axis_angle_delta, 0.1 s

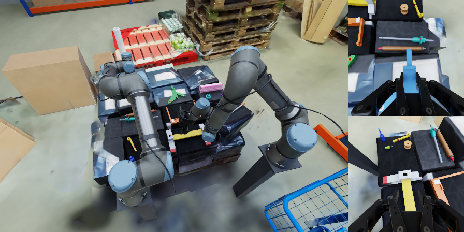R 386 64 105, 9 44 -89, 99 -16 2, 61. L 809 361 137, -27 5 -96, -2 100 5, 37. Camera -264 245 1146, 59 -12 -79, -22 -98 -1

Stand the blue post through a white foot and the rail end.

right position: 0.0 0.0 0.0
left position: -0.2 -0.1 0.0; rotation: -0.01 0.25 0.97 1.4; gripper: 0.0
